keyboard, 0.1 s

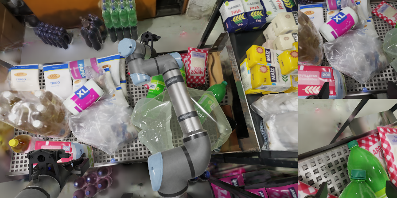R 65 926 515, 51 81 29, 85 -41 -34, 87. L -260 669 5, -1 89 46, 100 0 3, 87. Camera 1082, 0 96 29, 100 0 0

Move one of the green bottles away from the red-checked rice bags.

-
